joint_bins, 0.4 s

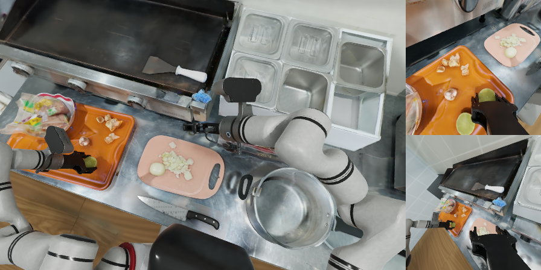R joints 92 79 -107 -74 -87 -80 221, 376 111 333, 19 62 -76, 55 -71 -45, 63. L joints 10 -76 54 77 107 100 -110, 208 500 63, 27 -21 -94, -61 -79 0, 51. Camera 146 20 901, 34 11 -93, 31 -95 0

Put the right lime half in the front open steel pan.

132 131 128 137 130 127 124 255 128 131 126 130 126 131 126 181
